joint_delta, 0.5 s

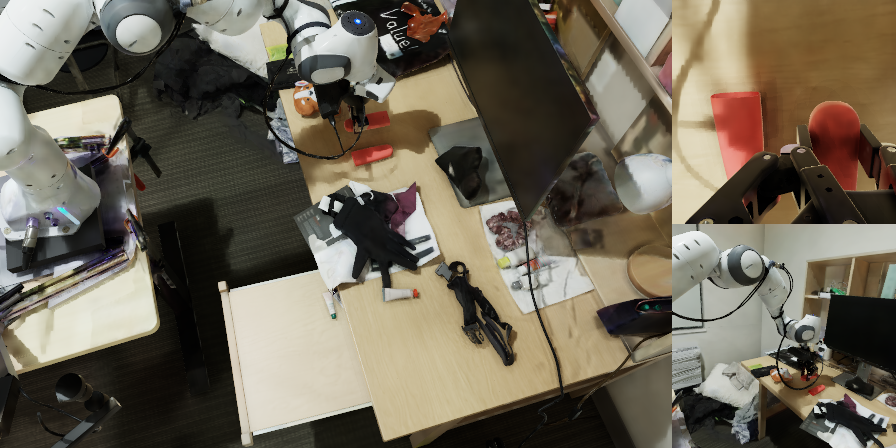R joints 8 52 -8 -87 12 139 -1, 706 28 59, 1 3 -100, 6 100 3, 37. Camera 400 -790 1202, 13 43 -89, 95 -31 -1

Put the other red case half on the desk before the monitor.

R508549492542491498502487
